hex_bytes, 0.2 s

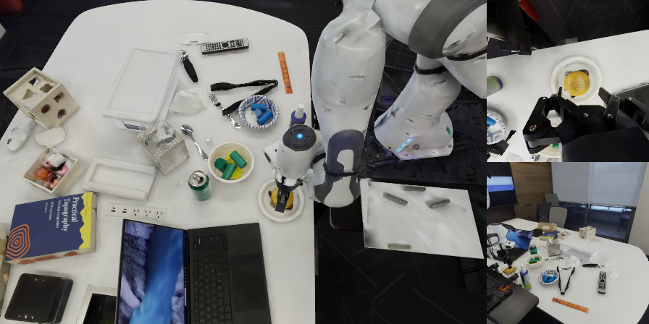R 121 932 356, 0 100 -1, -26 -1 -97, 86. Camera 994, 0 89 45, 100 0 0

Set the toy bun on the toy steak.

78A7FA5E580080080006F
